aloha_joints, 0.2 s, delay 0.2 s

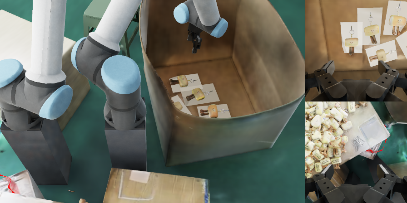R joints -204 -118 117 -90 -90 17, 328 -183 433, 2 -1 -100, -67 -74 -1, 85. L joints -44 -45 106 -147 -87 36, -509 474 -5, 2 -9 -100, 99 16 0, 85. Camera 687 272 1064, -62 0 -78, 1 100 0
[-0.773, -0.780, 1.856, -2.574, -1.522, 0.629, 1.00, -3.569, -2.052, 2.036, -1.571, -1.570, 0.304, 1.00]

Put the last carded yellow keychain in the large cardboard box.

[-0.811, -1.009, 1.872, -2.361, -1.523, 0.624, 1.00, -3.569, -2.052, 2.036, -1.571, -1.570, 0.304, 1.00]
